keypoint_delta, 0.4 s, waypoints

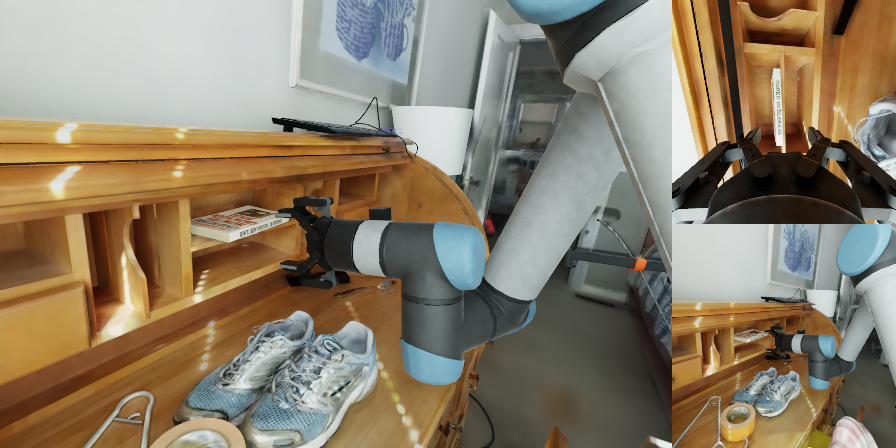R -70 180 542, -80 17 57, 14 98 -10, 75. Camera 430, 2 26 96, 100 -7 0

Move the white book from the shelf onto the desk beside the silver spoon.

R467498515503515498498485501
